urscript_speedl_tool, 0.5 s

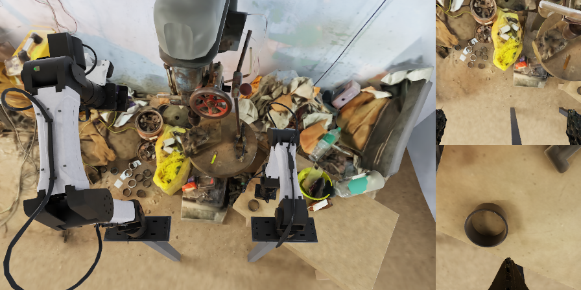R 231 1210 403, 0 100 5, 98 0 -17, 0. L -301 531 447, 1 88 47, 100 0 -1, 94. Camera 1338, 0 86 51, 100 0 0

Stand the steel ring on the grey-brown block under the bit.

speedl(in_tool([-0.036, -0.005, 0.095, 0.00, -0.09, 0.02]), a=5) # right
rq_move(185) # right
speedl(in_tool([0.000, 0.000, 0.000, 0.00, 0.00, 0.00]), a=5) # left
rq_move(0) # left
